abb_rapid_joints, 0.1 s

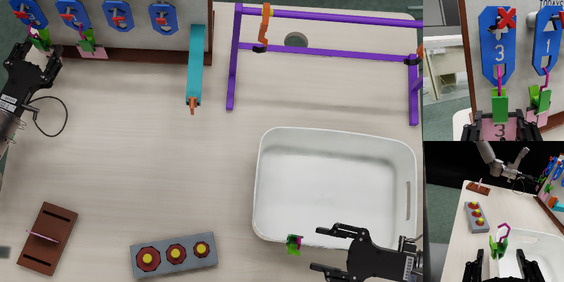R joints 52 71 -124 -91 10 -57 -8, 206 -161 131, 17 95 -25, 96 -10 26, 49. L joints -17 41 54 -48 -60 -47 -16, 537 345 110, 95 -32 0, -32 -95 0, 49. Camera 124 9 975, 28 2 -96, 7 -100 0
T_ROB_R: MoveAbsJ [51.6,71.0,-124.3,-91.1,9.5,-56.5,-7.5], vmax, fine, tool0;
T_ROB_R: g_MoveTo 49.3;
T_ROB_L: MoveAbsJ [-17.2,40.7,54.0,-47.8,-60.3,-47.2,-15.8], vmax, fine, tool0;
T_ROB_L: g_MoveTo 49.1;

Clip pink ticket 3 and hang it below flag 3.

T_ROB_R: g_MoveTo 50.1;
T_ROB_L: MoveAbsJ [-18.4,39.0,54.1,-45.4,-60.0,-47.2,-16.5], vmax, fine, tool0;
T_ROB_L: g_MoveTo 39.3;
